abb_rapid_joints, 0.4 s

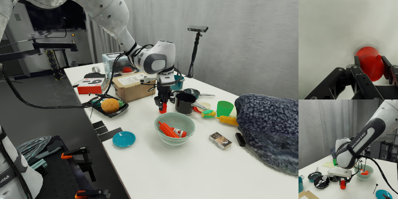R joints 23 36 -15 -106 14 142 71, 640 103 36, 2 2 -100, 95 33 3, 39. Camera 212 -412 470, 47 72 -50, 84 -55 0
MoveAbsJ [23.0,36.0,-15.1,-106.0,14.4,141.7,70.6], vmax, fine, tool0;
g_MoveTo 38.6;

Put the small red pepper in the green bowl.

MoveAbsJ [23.3,36.9,-15.5,-104.8,13.0,140.0,71.0], vmax, fine, tool0;
g_MoveTo 0.5;
